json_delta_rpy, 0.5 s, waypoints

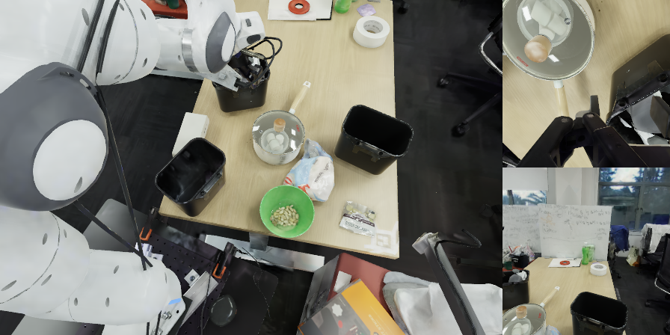R 603 0 239, 25 -12 -96, 16 98 -9, 55. Camera 74 -262 885, 40 19 -90, 41 -91 -1

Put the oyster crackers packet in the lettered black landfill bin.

{"arm": {"position": {"x": -59.0, "y": -154.3, "z": -8.8}, "rotation": {"roll": -0.3, "pitch": 5.9, "yaw": 36.4}, "grip": 1.00}}
